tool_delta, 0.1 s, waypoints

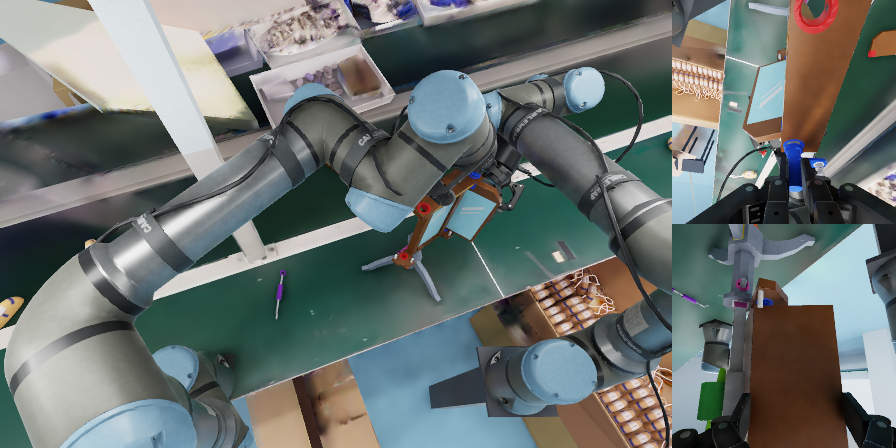R 276 711 396, -50 42 -76, 84 1 -55, 80. L 244 548 404, 42 83 36, -64 -1 77, 15. Camera 1008, -2 89 46, 100 2 0

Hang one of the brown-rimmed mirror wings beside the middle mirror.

R500501500500500499460 L501500502501501501485
